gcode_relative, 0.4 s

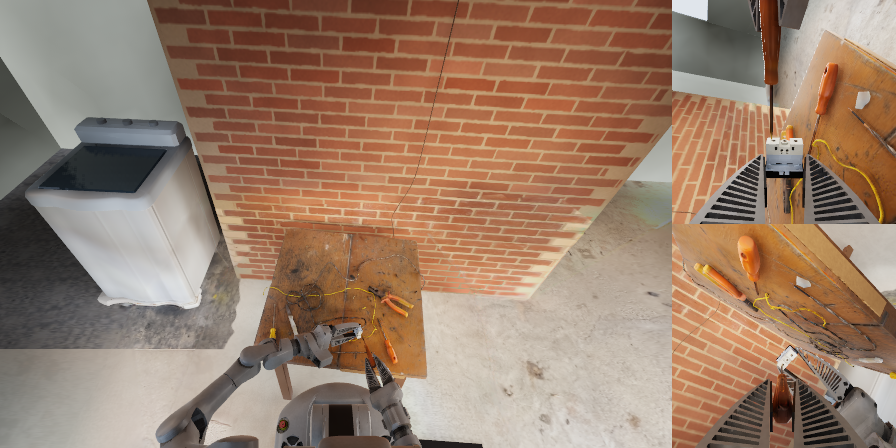R 373 -104 145, 94 26 -21, -33 83 -45, 22. L 501 -52 111, 40 -87 -29, -28 19 -94, 40. Camera -93 46 1293, 70 -2 -71, -1 -100 2

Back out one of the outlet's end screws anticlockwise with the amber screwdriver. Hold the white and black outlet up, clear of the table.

T1 G91 G1 X0.2 Y0.8 Z0.7 A0.0 B0.0 C0.0 S12.1
T2 G91 G1 X2.2 Y1.1 Z-1.8 A-1.2 B5.1 C1.0 S29.2
